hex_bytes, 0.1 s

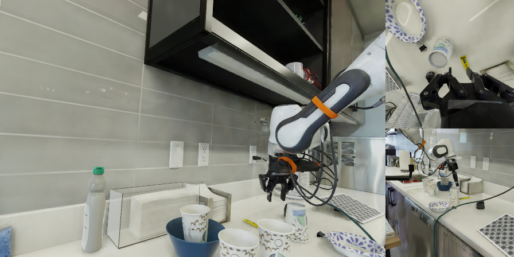R 324 188 748, 6 96 27, -99 9 -12, 50. Camera 316, 0 -7 100, 100 -6 0

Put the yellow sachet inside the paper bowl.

7BD8378467C785075F6F4
